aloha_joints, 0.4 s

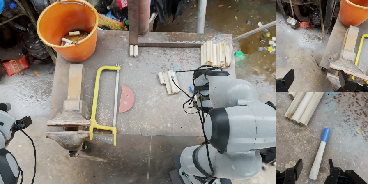R joints -17 -5 -1 -169 85 168 -123, 302 -430 51, 32 12 -94, 36 -93 0, 57. L joints 3 -64 7 -160 2 123 6, 344 355 397, 47 -2 -88, 1 -100 3, 90. Camera 3 -8 1372, 31 -10 -95, -30 -95 0
[0.055, -1.122, 0.130, -2.795, 0.042, 2.148, 0.099, 1.00, -0.304, -0.080, -0.012, -2.943, 1.480, 2.926, -2.140, 0.63]

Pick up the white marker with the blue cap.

[0.055, -1.122, 0.130, -2.795, 0.042, 2.148, 0.099, 1.00, -0.305, -0.014, -0.015, -2.907, 1.624, 2.921, -2.289, 0.64]
